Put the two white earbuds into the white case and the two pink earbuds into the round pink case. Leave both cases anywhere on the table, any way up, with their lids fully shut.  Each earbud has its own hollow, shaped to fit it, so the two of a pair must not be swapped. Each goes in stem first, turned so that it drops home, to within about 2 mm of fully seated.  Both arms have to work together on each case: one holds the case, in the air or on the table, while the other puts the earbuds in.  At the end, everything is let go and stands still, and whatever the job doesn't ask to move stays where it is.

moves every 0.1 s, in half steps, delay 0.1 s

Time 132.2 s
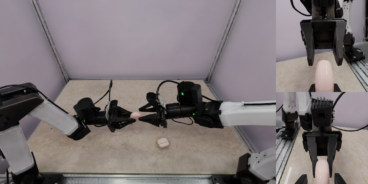C540 R500604340404525508504485599035 L496609343599491491493518402020

R500504506
R500502506
R500502506
R500504504
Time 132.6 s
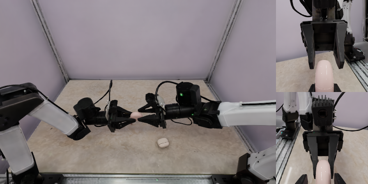C540 R499604341403525508504485599034 L496609343599491491493518402020

R501504503
R501504503
R500506500
R500506500
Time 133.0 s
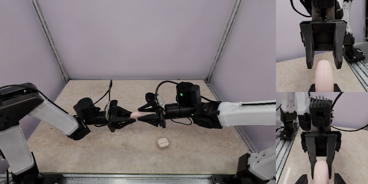C540 R499604341404525510506484599034 L496609343599491491493519402020

R501504498
hold
hold
hold
